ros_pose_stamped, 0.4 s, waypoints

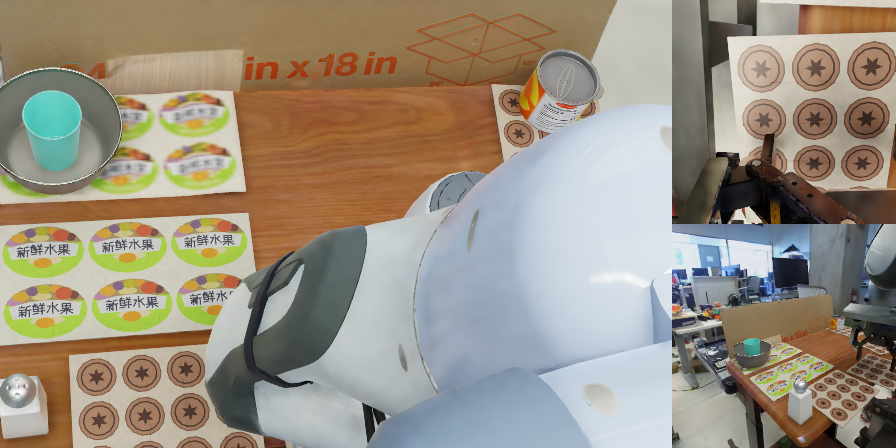R 407 -12 12, -1 0 -100, 99 14 -1, 85. Camera 159 196 861, 43 -20 -88, -8 -98 19
pose: {position: {x: 0.4074, y: -0.0120, z: 0.0115}, orientation: {x: -0.656, y: -0.755, z: 0.003, w: 0.002}}
gripper: {position: 0.0852}

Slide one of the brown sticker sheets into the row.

pose: {position: {x: 0.4017, y: -0.0177, z: 0.0017}, orientation: {x: -0.656, y: -0.755, z: 0.005, w: 0.002}}
